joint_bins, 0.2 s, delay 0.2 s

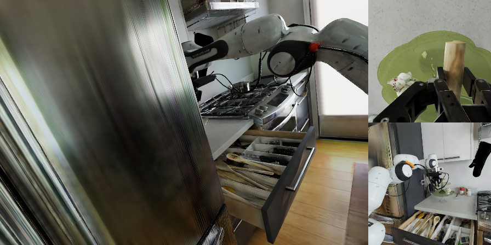R joints 8 38 -18 -55 11 105 -5, 791 -27 236, 20 -2 -98, 3 100 -1, 25. Camera 85 684 473, 73 -62 -29, -69 -67 -29

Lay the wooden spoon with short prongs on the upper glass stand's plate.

128 129 127 129 129 127 128 0
